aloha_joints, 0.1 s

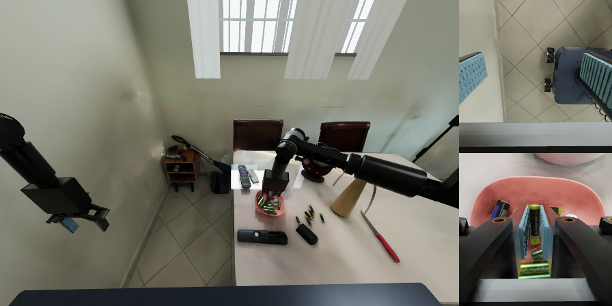R joints -2 66 -74 73 81 64, 585 -208 29, 28 -7 -96, -23 -97 1, 10. L joints -19 4 -112 80 -108 151, 366 437 146, -2 -2 -100, 3 -100 1, 84. Torso joints 189. Base. Camera 101 0 623, 82 -2 -57, -2 -100 1
[-0.338, 0.071, -1.948, 1.397, -1.883, 2.637, 1.00, -0.042, 1.147, -1.294, 1.274, 1.418, 1.121, 0.12, 0.189, 0.000, 0.000, 0.000]

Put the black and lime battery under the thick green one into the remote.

[-0.338, 0.071, -1.948, 1.397, -1.883, 2.637, 1.00, -0.042, 1.147, -1.294, 1.274, 1.418, 1.121, 0.01, 0.189, 0.000, 0.000, 0.000]
